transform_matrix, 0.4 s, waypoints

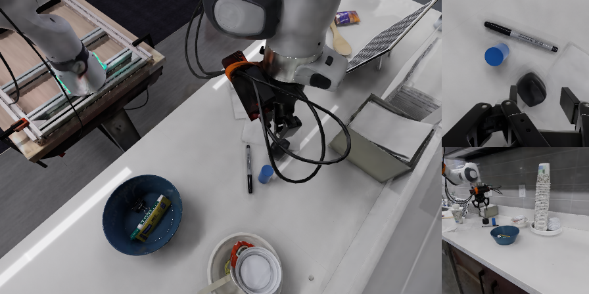R 670 166 138, 9 -6 -99, -85 51 -11, 51. Camera 773 -127 605, -30 34 -89, 74 67 0
matrix: -0.517 -0.851 0.095 0.670 -0.856 0.513 -0.061 0.166 0.003 -0.113 -0.994 0.138; gripper: 0.051

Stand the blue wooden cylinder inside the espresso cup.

matrix: -0.502 -0.865 -0.003 0.716 -0.865 0.502 -0.003 0.108 0.004 0.001 -1.000 0.113; gripper: 0.050
